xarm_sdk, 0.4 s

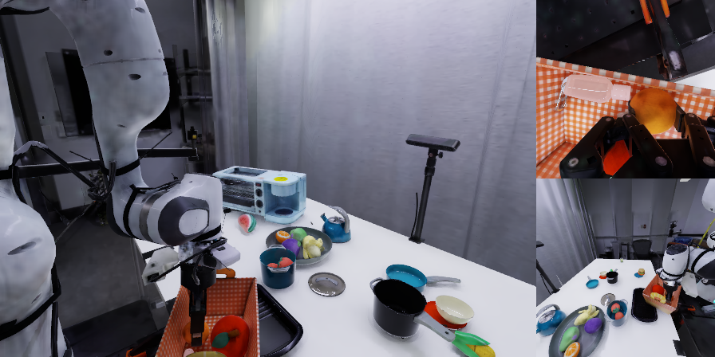R 255 60 72, -19 -13 -97, 35 92 -19, 46. Camera 121 -423 552, 55 79 -27, 82 -57 -3
arm.set_servo_cartesian([254.8, 60.0, 71.8, -169.2, -7.2, 158.0])
arm.set_gripper_position(447)

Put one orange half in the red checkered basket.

arm.set_servo_cartesian([257.3, 60.7, 74.9, -169.3, -5.9, 157.7])
arm.set_gripper_position(615)
